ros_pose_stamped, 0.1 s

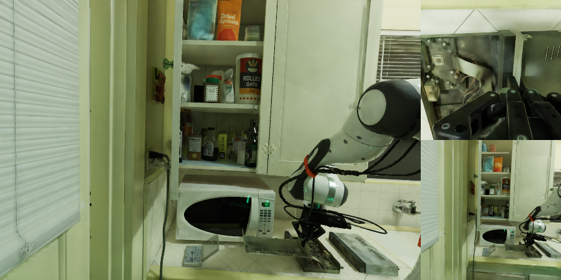R 492 -201 91, 15 5 -99, 45 88 12, 3. Camera -94 486 553, 92 -39 -6, -39 -92 4
pose: {position: {x: 0.4916, y: -0.2008, z: 0.0905}, orientation: {x: 0.237, y: 0.968, z: 0.043, w: 0.068}}
gripper: {position: 0.0033}

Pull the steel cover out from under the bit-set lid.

pose: {position: {x: 0.4706, y: -0.2381, z: 0.0914}, orientation: {x: 0.230, y: 0.970, z: 0.041, w: 0.064}}
gripper: {position: 0.0000}
